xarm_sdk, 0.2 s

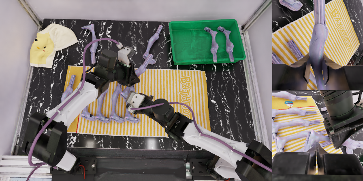R 282 58 161, 56 78 -27, 81 -46 35, 0. L 373 40 122, 39 -72 -57, -53 -68 50, 25. Camera 63 40 911, 31 0 -95, 1 -100 1
right.set_servo_cartesian([282.4, 57.6, 161.0, 128.0, -63.7, 109.2])
right.set_gripper_position(0)
left.set_servo_cartesian([373.4, 40.4, 121.7, 138.6, -40.4, -8.2])
left.set_gripper_position(247)

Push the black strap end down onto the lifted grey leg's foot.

right.set_servo_cartesian([282.4, 58.7, 156.1, 128.5, -63.7, 108.2])
left.set_servo_cartesian([375.4, 40.1, 123.3, 138.4, -41.0, -8.1])
left.set_gripper_position(0)
